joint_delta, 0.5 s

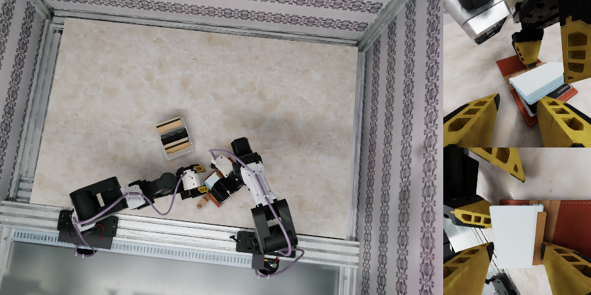R joints 22 94 48 -51 -32 -29, 169 -138 36, -30 44 -85, 67 -53 -52, 68. L joints -57 112 29 55 7 3, 194 -72 25, 34 -83 -45, -93 -38 0, 50. Camera 55 -150 1451, 18 2 -98, 11 -99 0

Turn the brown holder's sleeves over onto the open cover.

R503500500501500500512 L499501499506500500501
